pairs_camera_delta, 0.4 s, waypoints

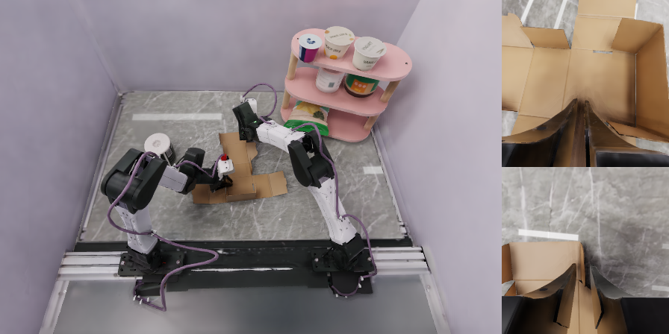R -17 -140 1150, -11 -23 97, 99 -10 9, 22. L -77 56 1042, 85 6 52, 22 86 -47, 12. Camera 949, 3 -51 -86

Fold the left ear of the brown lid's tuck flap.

R: position x=-1 y=-6 z=-8 rotation rx=+0.5 ry=-1.3 rz=+0.3 grip=+1 | L: position x=-4 y=+10 z=+4 rotation rx=-2.5 ry=-1.8 rz=+0.3 grip=+1
